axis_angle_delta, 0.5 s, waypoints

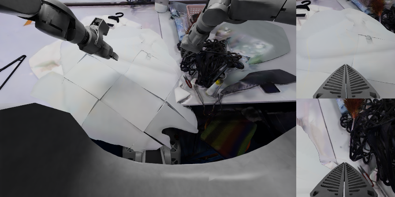R 468 -179 165, 40 4 -91, -30 -94 -17, 0. L 402 201 203, 49 -23 -84, -41 -91 0, 0. Base. Head 0 60. Camera -110 26 653, 50 1 -87, 0 -100 -1

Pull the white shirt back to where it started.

right position: 2.4 0.8 0.0; rotation: 0.35 -0.08 -0.93 16.3
left position: 0.0 0.0 0.0
base: 0.0 0.0 0.0
head: 0.0 -0.1
